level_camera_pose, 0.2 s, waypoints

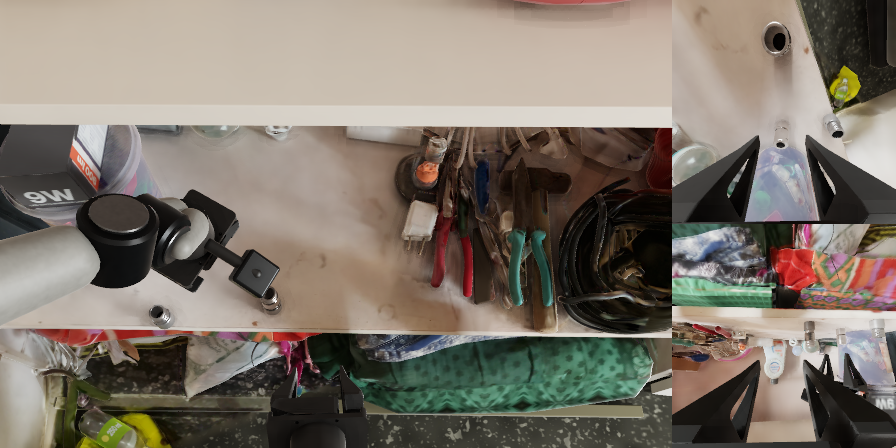R -28 648 114, -3 58 82, -100 0 -4, 51. L -181 648 268, -8 99 12, -49 7 -87, 53. Camera 737, -1 90 44, 100 1 0
R493662279497558582400500496051 L455662317492599512451507413053

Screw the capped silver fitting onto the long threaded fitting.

R486666282493547588400499493047 L450664320497600505469504405057
